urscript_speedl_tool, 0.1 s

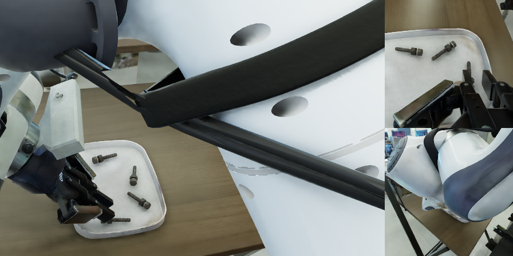R -39 650 582, 70 70 13, 20 -2 -98, 22. Camera 690, 9 63 77, 99 -15 0

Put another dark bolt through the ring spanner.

speedl(in_tool([-0.001, 0.002, 0.004, 0.00, 0.00, 0.00]), a=5)
rq_move(192)
